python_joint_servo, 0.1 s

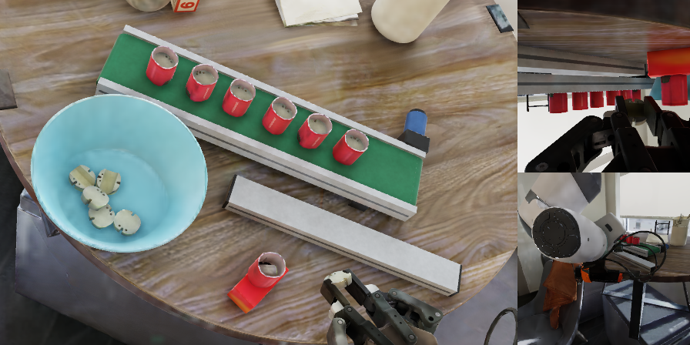R joints -13 1 -44 -132 83 112 -127, 473 -331 63, 86 34 -38, -35 94 4, 25. Camera 298 0 711, 40 -34 -85, -14 -94 31
arm.servo_j([-0.219, 0.022, -0.774, -2.311, 1.448, 1.948, -2.213])
arm.gripper.move(0.025)

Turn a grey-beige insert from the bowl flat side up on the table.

arm.servo_j([-0.261, 0.154, -0.786, -2.241, 1.540, 1.828, -2.302])
arm.gripper.move(0.000)
